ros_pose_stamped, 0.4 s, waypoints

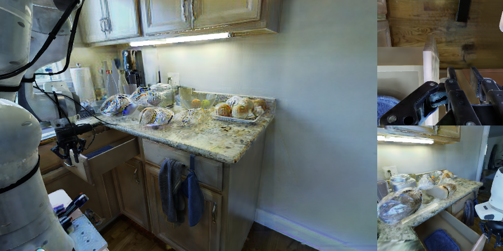R 208 388 -51, -5 -1 -100, -100 -8 5, 24. Camera 8 -474 367, 71 61 -35, 64 -77 -4
pose: {position: {x: 0.2077, y: 0.3884, z: -0.0507}, orientation: {x: 0.736, y: -0.676, z: -0.015, w: 0.021}}
gripper: {position: 0.0242}

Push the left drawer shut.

pose: {position: {x: 0.2223, y: 0.3979, z: -0.0633}, orientation: {x: 0.734, y: -0.679, z: -0.009, w: 0.012}}
